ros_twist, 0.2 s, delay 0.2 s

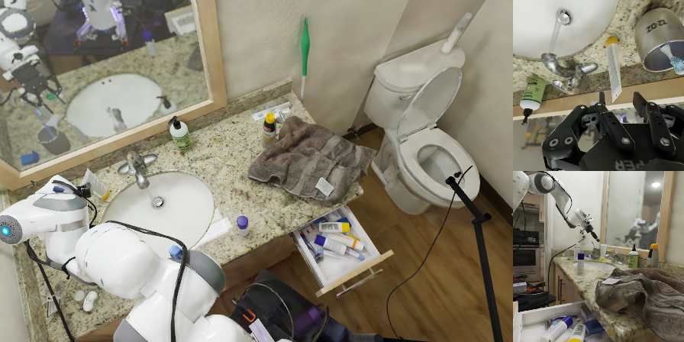R 101 776 191, 49 42 -76, -66 75 0, 47. Camera 79 71 1151, 37 26 -89, 58 -81 0

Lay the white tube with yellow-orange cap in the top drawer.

twist: {linear: {x: 0.038, y: 0.035, z: -0.063}, angular: {x: 0.00, y: 0.00, z: 0.00}}
gripper: {position: 0.048}
